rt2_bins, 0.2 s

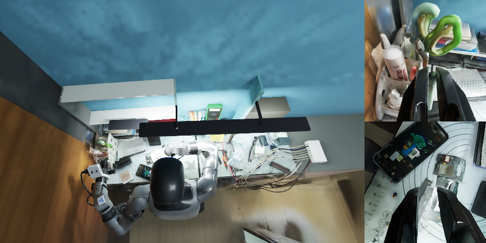R 180 78 119, -18 52 -83, 90 43 7, 19. L 179 351 198, 94 12 -31, 14 -99 6, 7. Camera -25 -38 1046, 42 -2 -91, -6 -100 -1

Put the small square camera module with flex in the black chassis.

0 125 110 118 101 113 173 199 125 135 128 132 130 135 255
